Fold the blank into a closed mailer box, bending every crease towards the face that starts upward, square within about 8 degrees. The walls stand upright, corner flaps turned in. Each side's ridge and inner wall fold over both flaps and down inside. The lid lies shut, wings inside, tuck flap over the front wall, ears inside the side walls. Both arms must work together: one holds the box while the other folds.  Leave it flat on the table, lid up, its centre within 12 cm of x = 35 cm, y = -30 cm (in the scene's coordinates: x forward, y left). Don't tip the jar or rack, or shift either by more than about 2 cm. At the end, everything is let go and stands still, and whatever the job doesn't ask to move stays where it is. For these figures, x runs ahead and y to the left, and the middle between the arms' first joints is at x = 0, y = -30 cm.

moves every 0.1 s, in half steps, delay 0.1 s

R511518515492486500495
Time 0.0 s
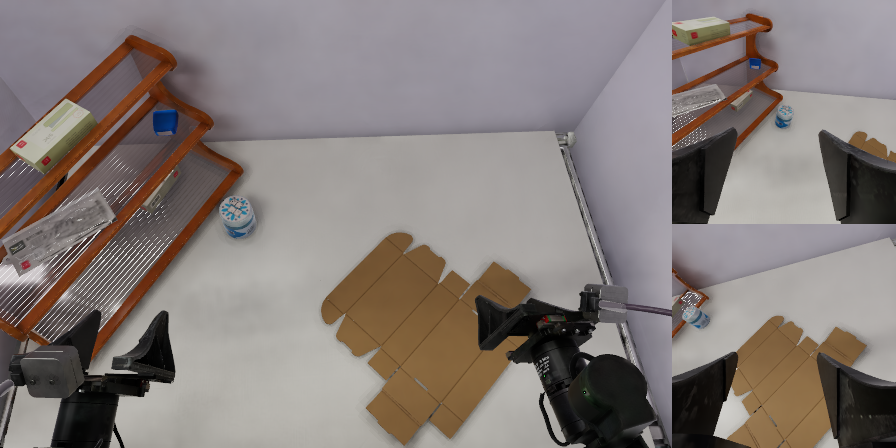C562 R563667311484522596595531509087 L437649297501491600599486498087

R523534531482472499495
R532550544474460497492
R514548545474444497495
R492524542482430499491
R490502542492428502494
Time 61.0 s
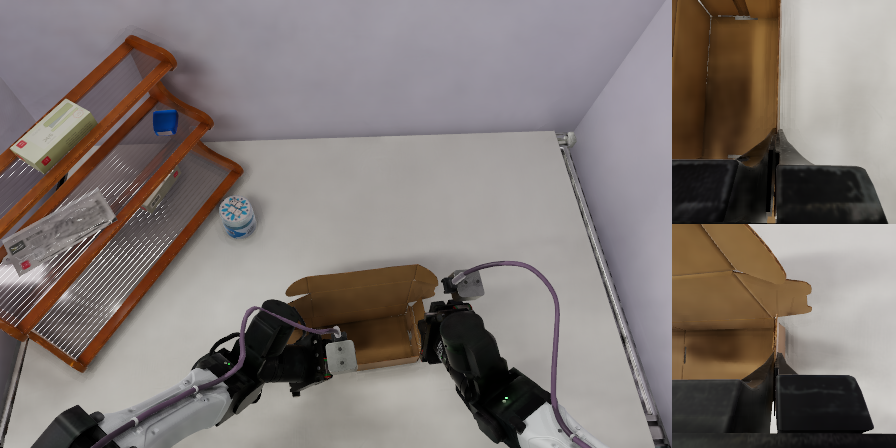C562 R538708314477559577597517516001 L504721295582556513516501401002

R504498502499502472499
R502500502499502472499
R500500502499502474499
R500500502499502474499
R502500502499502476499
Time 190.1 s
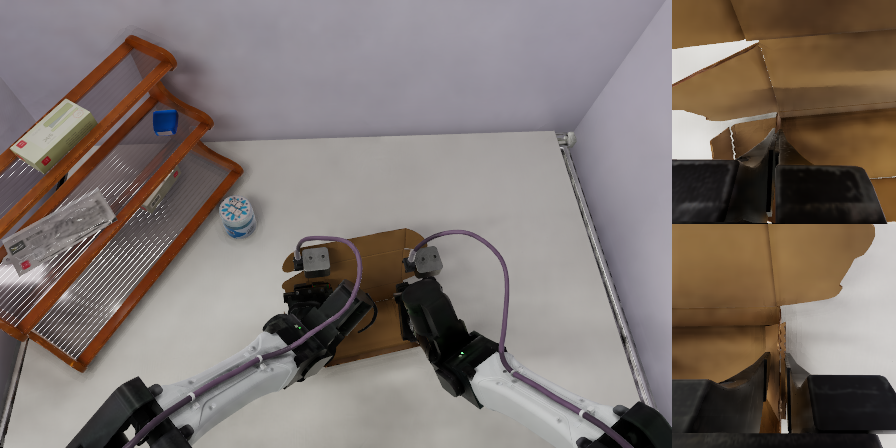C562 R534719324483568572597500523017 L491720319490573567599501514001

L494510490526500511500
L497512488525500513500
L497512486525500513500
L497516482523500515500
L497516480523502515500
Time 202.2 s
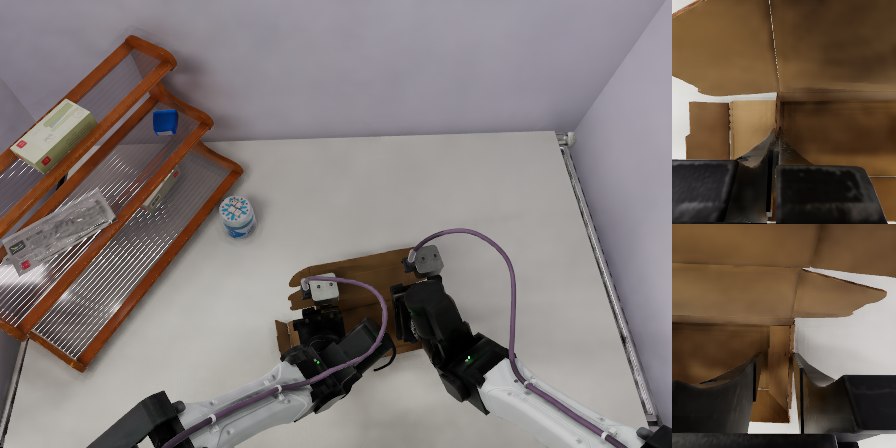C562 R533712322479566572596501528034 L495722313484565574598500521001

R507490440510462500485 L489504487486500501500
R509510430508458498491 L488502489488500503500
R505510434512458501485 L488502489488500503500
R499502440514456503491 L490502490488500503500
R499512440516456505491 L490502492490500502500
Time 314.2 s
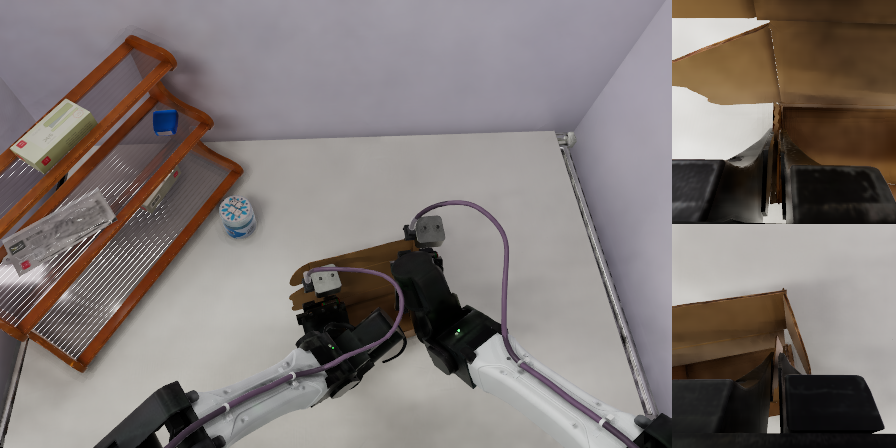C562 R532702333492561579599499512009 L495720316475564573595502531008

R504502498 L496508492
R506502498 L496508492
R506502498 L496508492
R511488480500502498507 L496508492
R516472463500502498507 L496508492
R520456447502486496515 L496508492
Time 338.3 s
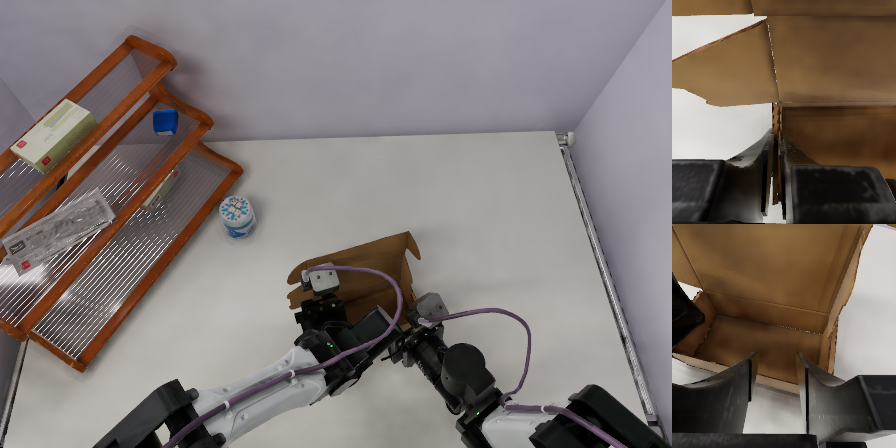C562 R526714318446524581583500556043 L494720317474563573595502532008

R502514496 L498500500500500500507
R504514496 L498500500500500500520
R504514498 L499484512508498498511
R504514498 L501472520514496499510
R502514496 L503472520514496497500
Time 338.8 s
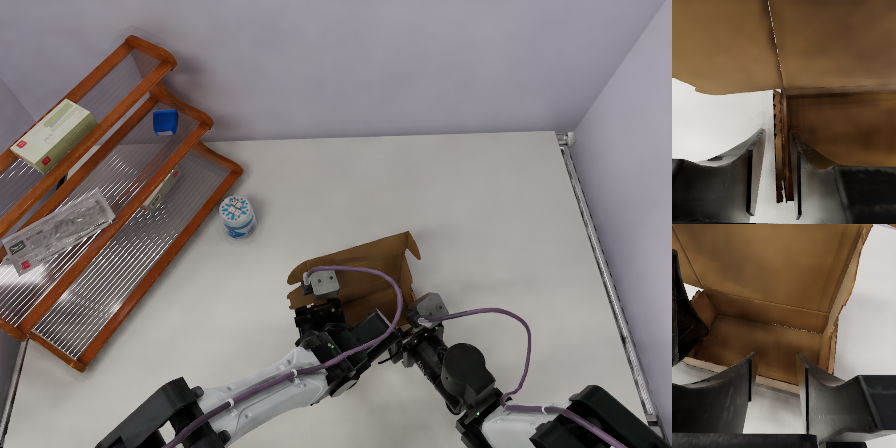C562 R526714318446525581583500556043 L494724314475568569595506529027

R502512496 L503472520514496497500
R502512496 L503472520514496497500
R502514498 L503472520514496497500
R502514498 L503472520514496497500
R502514498 L503460514514494495500
R502514498 L506450508512492495500
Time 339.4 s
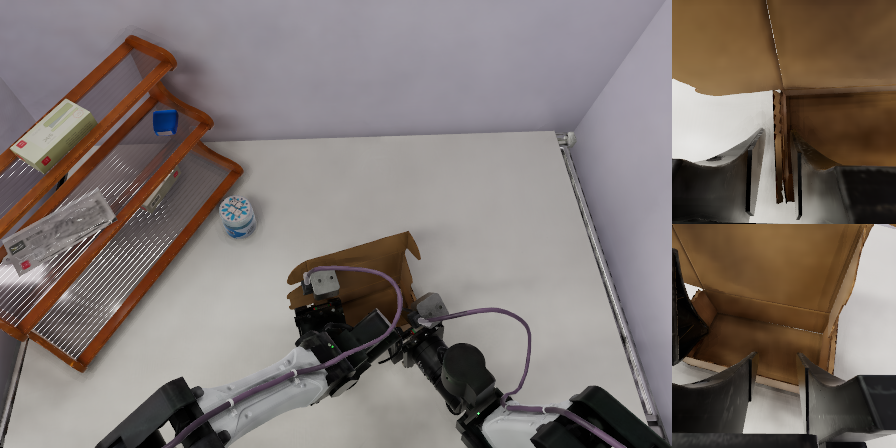C562 R526714318446525580583500556043 L494724314474567570595506529028

R502514498 L506440500510490492500
R502512498 L510428494508490490500
R504512498 L515408489518490491500
R502514498 L515394483526492493500
R502514498 L499406484526510495500
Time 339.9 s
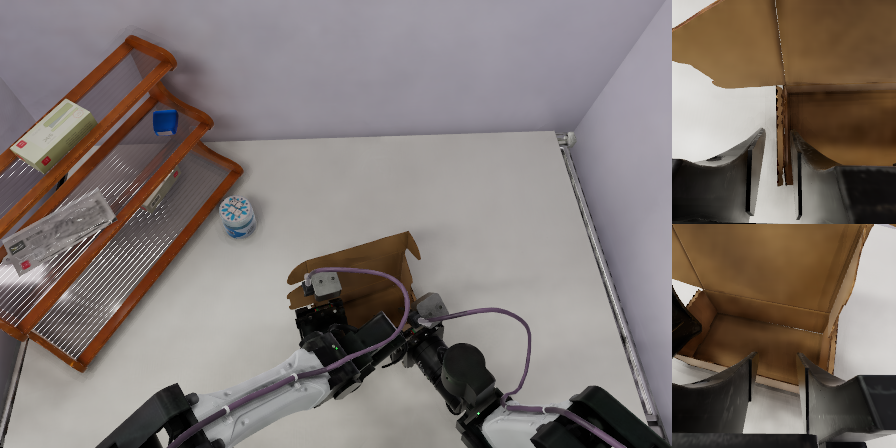C562 R526714318446525580583500556043 L494719312473565571595506531028

R502512498 L482422493522526495500
R502514498 L462438502520538495500
R502514498 L461450510518548495500
R502512498 L477454515516554493500
R502512498 L491458516514560491500
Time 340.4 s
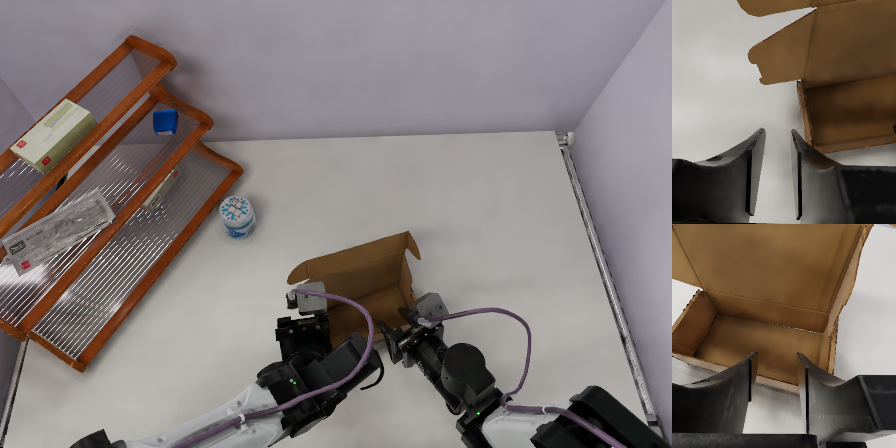C562 R526714318446525580583500556043 L487710307486558580599505514028

R504514498 L499456514512564491506
R502514498 L502456510512566491506
R504514498 L502456508512568491505
R502512498 L502456504514570491500
R502512498 L500458502514572491500
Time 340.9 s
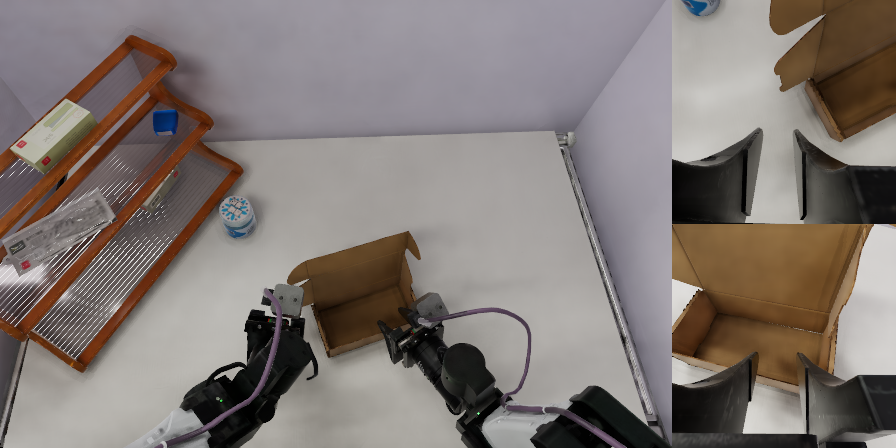C562 R526714318446525580583500556043 L480706308509556582599504486033

R502514496 L502458498514574491500
R502514496 L515464515509568484500
R502514498 L529472527505560480500
R502512498 L538480534501552480500
R502512498 L545478526503542482500
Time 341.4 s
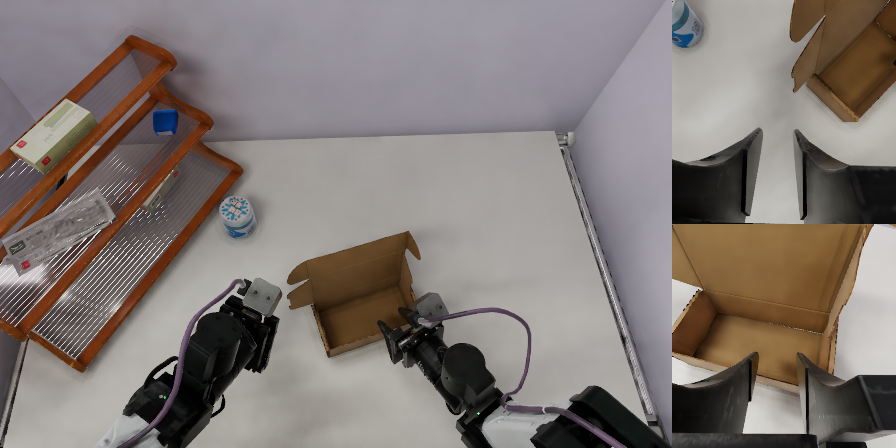C562 R526714318446525580583500556043 L473704310537555575589501455034

R502514498 L547464528507536480500
R502514498 L545452532511530478500
R502512498 L536450538511526478500
R502512498 L532456540509524480500
R502512498 L530458537509524480500
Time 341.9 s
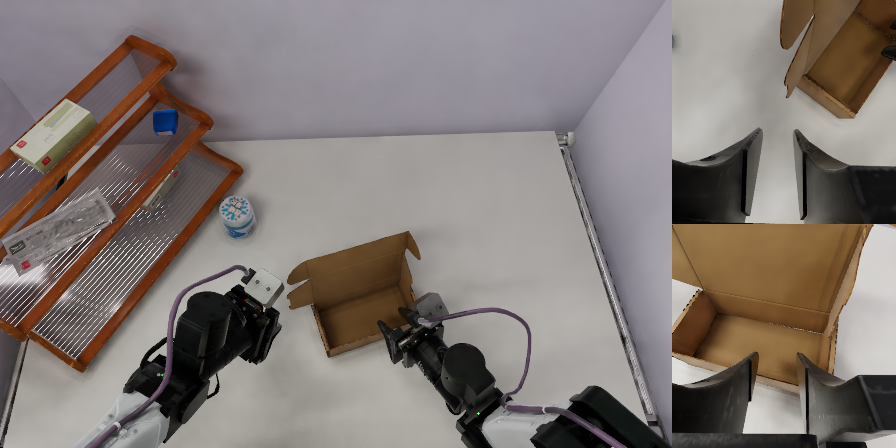C562 R526714318446525580583500556043 L475706313550556566582495443034

R502512498 L530458535509524480500
R502514498 L529458533509522482500
R502514498 L529458527509518484500
R502512498 L527456521511516484500
R502512498 L525460517511512486500
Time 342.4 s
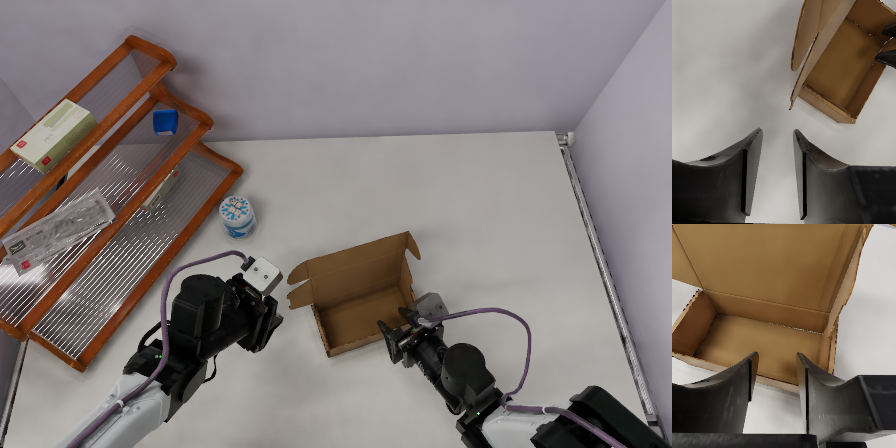C562 R526714318446525580583500556043 L476706316556555562578491438034

R502512498 L521462517511510486500
R504514498 L519462517511510488500
R502514498 L519464517511508488500
R502514498 L517466517508508490500
R502512498 L513476513506506492500
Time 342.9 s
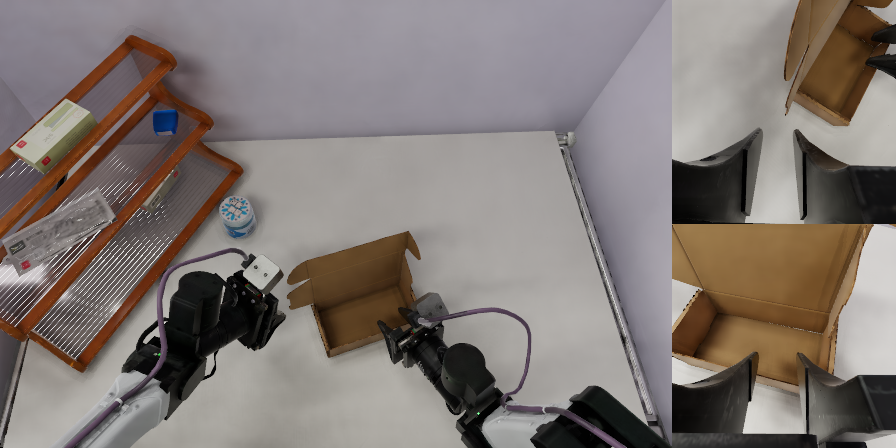C562 R526714318446525580583500556043 L478703317559552561576490435034

R502512498 L508488506502504496500
R502512498
R502512498 L500504498
R502514498
R504514498
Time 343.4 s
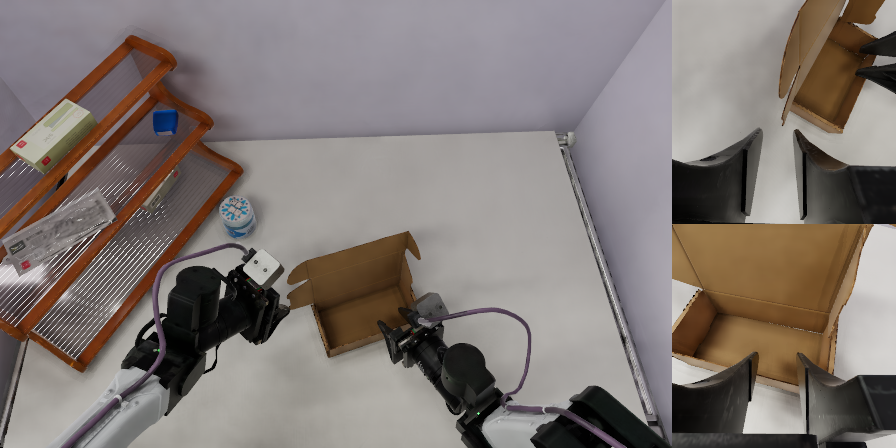C562 R526714318446525580583500556043 L479701319563548561574489433034

R502514498 L516510509504500502500
R502512498 L531516519506502502500
R502512496 L545522530510502502500
R502514498 L550520534512502505500
R502512498 L535504530514500503500
R502512498 L521490519514500501478
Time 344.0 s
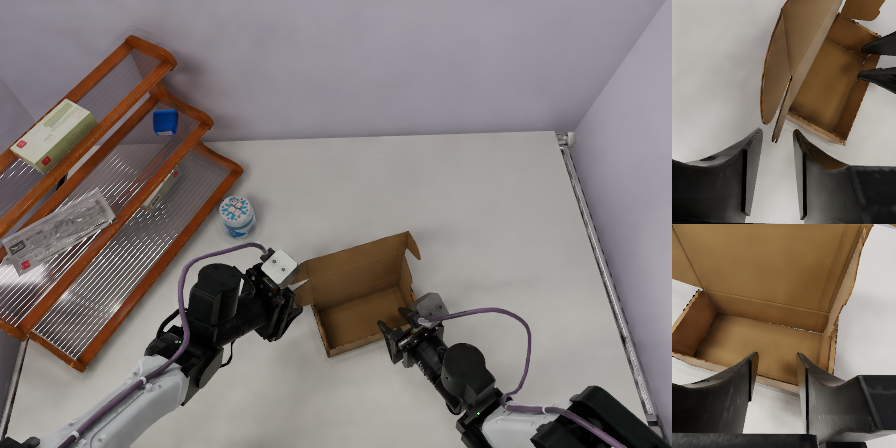C562 R526714318446525580583500556043 L485706321564549559571490431034

R502512498 L512484505512502501478
R502514498 L508486500510502500479
R502512498 L506490498506500500494
R502512498 L504492498
R502514498 L502494498
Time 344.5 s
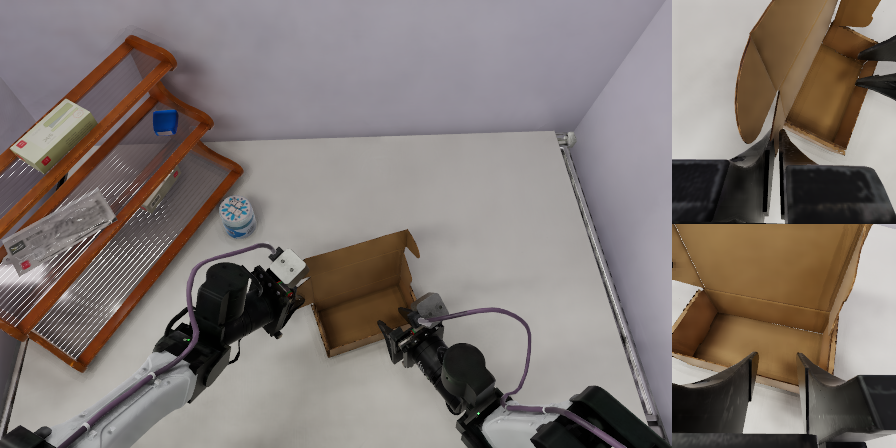C562 R526714318446525580583500556043 L488705323566547559570492429006

R504514498 L500492500
R502512498 L500492500
R502512498 L502494498504482502500
R502512498 L504494496502466502500
R502514498 L502494494500452502500
